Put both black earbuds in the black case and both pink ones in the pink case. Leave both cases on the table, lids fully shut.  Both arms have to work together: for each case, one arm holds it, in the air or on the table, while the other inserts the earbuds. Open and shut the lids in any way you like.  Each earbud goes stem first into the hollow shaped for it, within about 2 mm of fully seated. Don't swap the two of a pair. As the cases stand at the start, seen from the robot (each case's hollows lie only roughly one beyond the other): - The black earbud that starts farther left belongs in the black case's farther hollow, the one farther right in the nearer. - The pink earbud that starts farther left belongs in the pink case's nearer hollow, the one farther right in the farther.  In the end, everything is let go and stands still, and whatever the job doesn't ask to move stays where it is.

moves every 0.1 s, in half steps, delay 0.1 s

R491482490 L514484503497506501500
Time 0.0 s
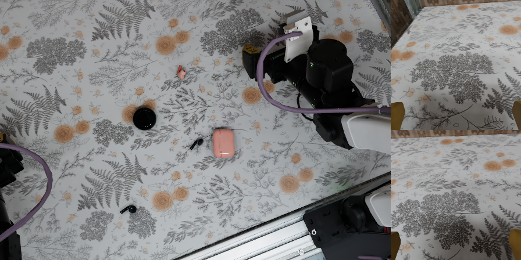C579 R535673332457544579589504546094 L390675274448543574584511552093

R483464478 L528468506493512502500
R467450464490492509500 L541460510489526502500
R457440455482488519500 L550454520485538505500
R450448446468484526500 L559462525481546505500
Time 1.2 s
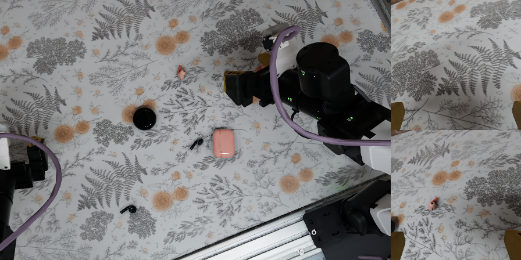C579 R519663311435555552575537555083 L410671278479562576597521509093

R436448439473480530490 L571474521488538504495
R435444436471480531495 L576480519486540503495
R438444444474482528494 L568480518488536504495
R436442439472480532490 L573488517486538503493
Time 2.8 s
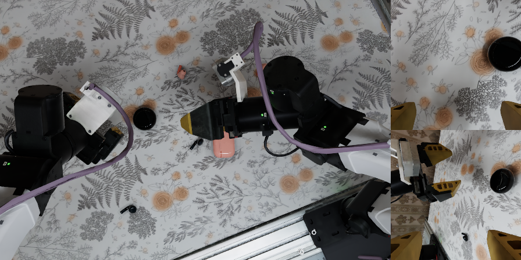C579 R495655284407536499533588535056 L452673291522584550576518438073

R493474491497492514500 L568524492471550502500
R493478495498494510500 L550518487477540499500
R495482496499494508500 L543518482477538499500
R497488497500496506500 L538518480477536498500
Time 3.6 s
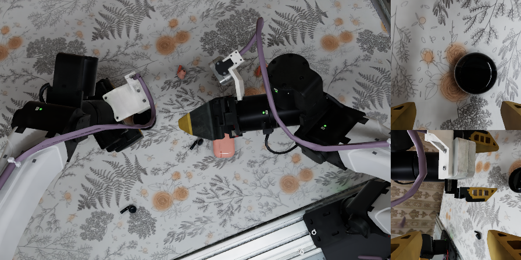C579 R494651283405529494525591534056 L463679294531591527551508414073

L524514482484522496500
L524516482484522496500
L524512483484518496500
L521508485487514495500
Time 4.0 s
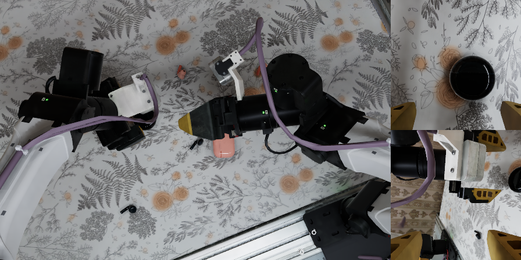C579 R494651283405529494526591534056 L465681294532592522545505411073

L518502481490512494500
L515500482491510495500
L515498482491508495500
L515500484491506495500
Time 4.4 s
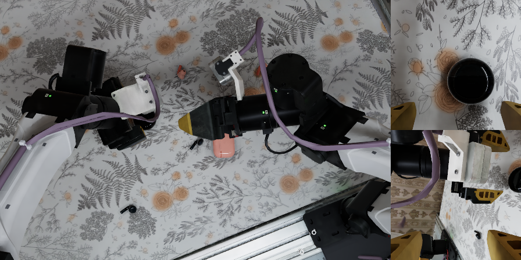C579 R494651283405529494526591534056 L465682294533592520542504410073

L512500485491506495500
L510500491494504498500
L505500493
L501500496
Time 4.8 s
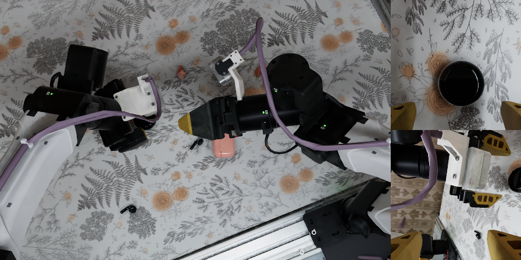C579 R494651283405529494526591534056 L467682293535592516540501408073

hold
hold
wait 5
L505512504500498500495
L509524505501496498495
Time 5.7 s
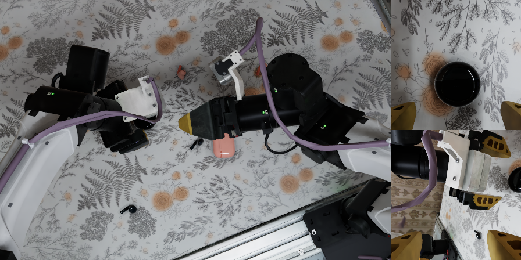C579 R494651283405529494526591534056 L467682292535593515540500408072

L512530507
L512528507
L511526504503494499495
L509526504503494499495
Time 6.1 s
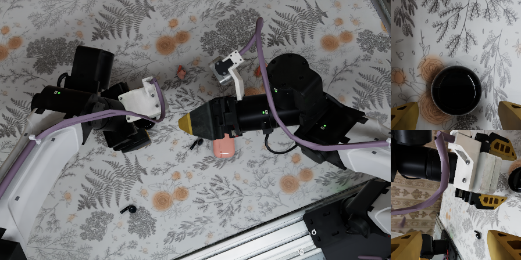C579 R494651283405529494526591534056 L469685293535593514539499408066

L507530503
L508532501
L506534500
L505530498
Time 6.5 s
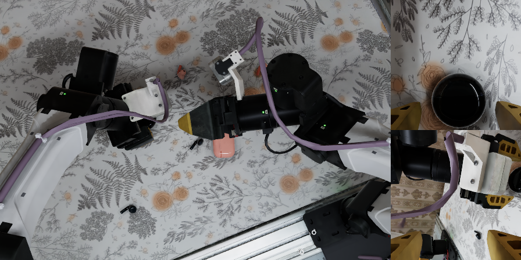C579 R494651283405529494526591534056 L470687293535592515539500408064

L503524499
L501518498
L499516497
L500516496
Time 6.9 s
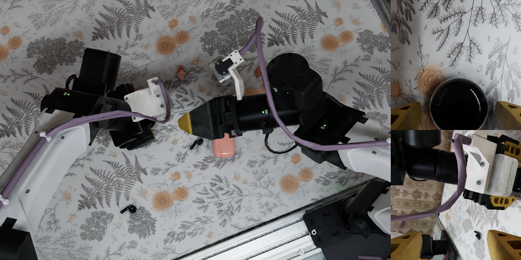C579 R494651283405529494526591534056 L470688294536592515539500408064

L500516496
L500514496
L500508500
L499504502
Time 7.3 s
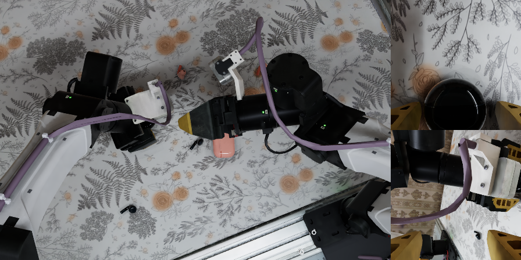C579 R494651283405529494526591534056 L471690293536592515541499409064

hold
hold
L496502499
hold
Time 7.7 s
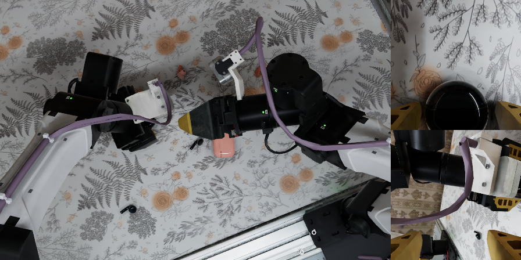C579 R494651283405529494526591534056 L471690293536592516541500409064

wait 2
L498500499499500502495
L498500499499500502495
L498500499500500500490
L499500497498500499490
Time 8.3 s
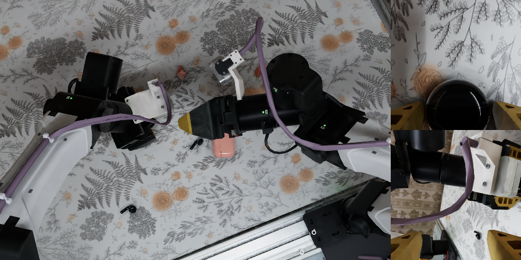C579 R494651283405529494526591534056 L470690293535592516542500409056

L501500498498500499490
L501500498498502499490
L501500498498502499490
L501500498498500499495
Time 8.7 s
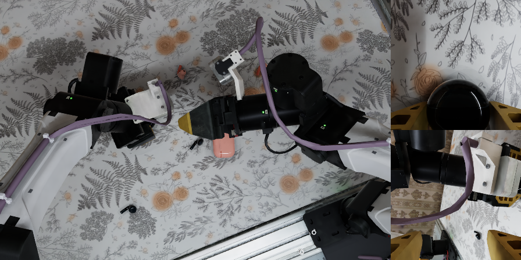C579 R494651283405529494526591534056 L470690293535592516542500409049

L500500500500500500495
L501480498500500500495
L500460496500500500505
L501434492508502490500
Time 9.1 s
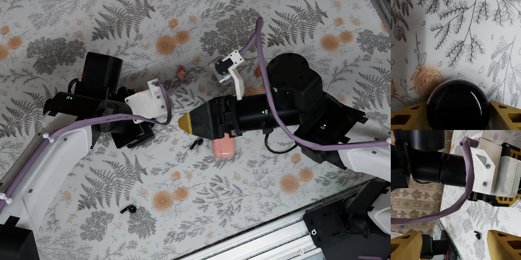C579 R494651283405529494526591534056 L470690293535592516542500409049

L502408488515502482500
L505388482526502472500
L509376478534502462500
R494500500 L509382478538502457500
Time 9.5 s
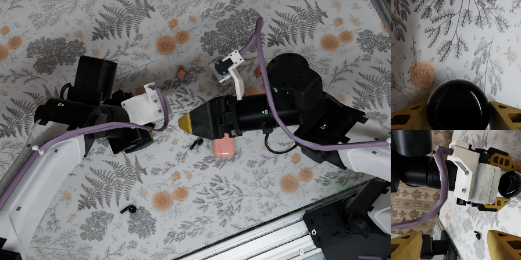C579 R494651283405529494526591534056 L470683289539590518541500409049

R487500501 L513388488543502455500
R476500501 L517394494546504453500
R471498504 L519396496549504452500
R460498499 L517400500549504450500
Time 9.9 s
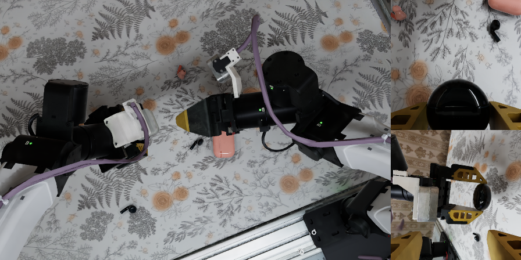C579 R492653284405531495528590532056 L470673282555578529542504409049

R454496497504500506500 L516402502549502450500
R449496498504500506500 L516410508552502449500
R451494498506500507500 L516414513553504452500
R463488501505500508500 L514420518545504462500
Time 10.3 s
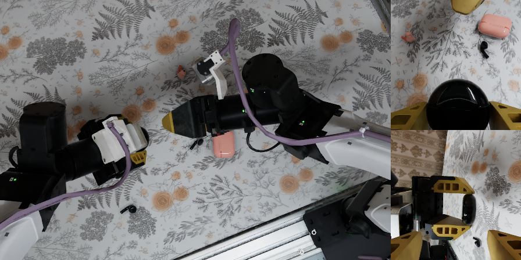C579 R486655284406533494529590531056 L470670279567564539545507411049

R468488498507500509500 L513422522539504472500
R471492497505500508500 L511422521533504481500
R472492494505500508500 L507432516527504487500
R474492494505500508500 L505440510523504490500
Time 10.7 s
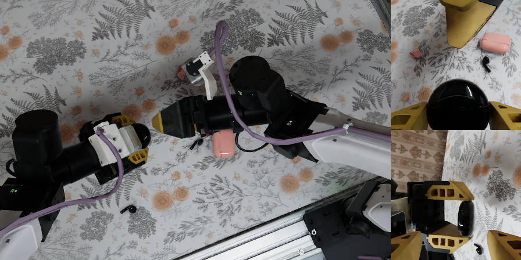C579 R482657284406533494529590532056 L472667281573553544546511412049

R476492495505500508500 L503444508521502491500
R476492495506500507500 L502452507518502492500
R477494493506500507500 L500470504513502494500
R477494493506500507500 L501490503
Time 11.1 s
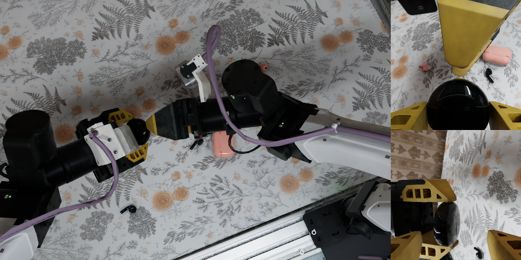C579 R480658284406533494529590532056 L472659282575545548545517412049

R481492493505498508500
R486488497503498508500 L500506500
R489484496505498508500 L500506500
R491484496503498508500 L500506500
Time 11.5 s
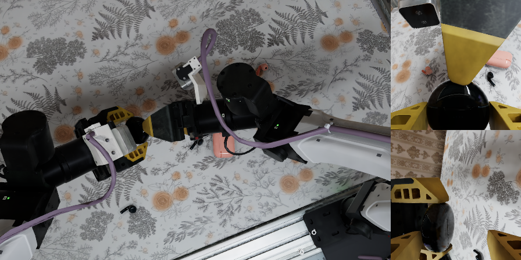C579 R479659283406532495529590532056 L472659282576544548545518412049

R491486495503498508500 L500506500
R491486495504498506500 L500504500
R493488495504498506500 L500504500
R495494496 L500504500
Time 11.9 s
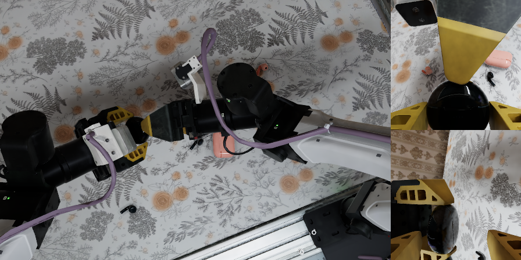C579 R478657283405530494527590533056 L472659282576544548545518412049

R496496499 L500504500
L500504500
L500504500
L500504500
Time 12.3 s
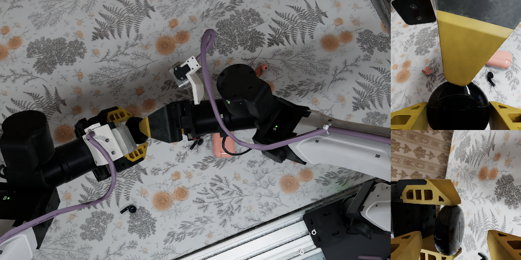C579 R477657283404529494525590534056 L472659282576544548545518412049

L500504500
L500504500
R493506495501502498500 L500504500
R483508489503502497500 L498504499
R482512491505502498500
R486514499505502498500
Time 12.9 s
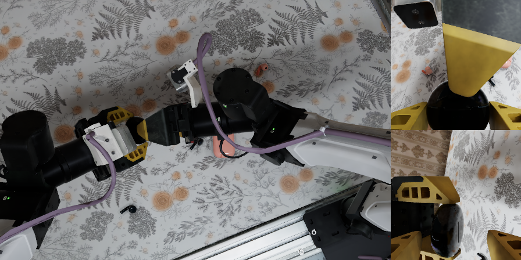C579 R476658281405530494526590535056 L472659282576544548545518412049

R496514509504504500500
R503514514
R508510512
R512512513
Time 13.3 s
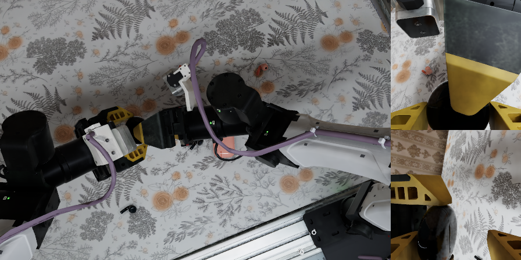C579 R474660281405531495527590535056 L472659282576544548545518412049

R513514510
R516516508
R519518505
R524520505
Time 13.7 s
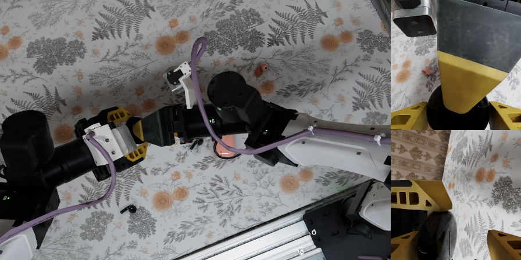C579 R474660283405529497526590536056 L472659282576544548545518412049

R526522504
R529524503
R530526499501494496500
R532526500501494496500
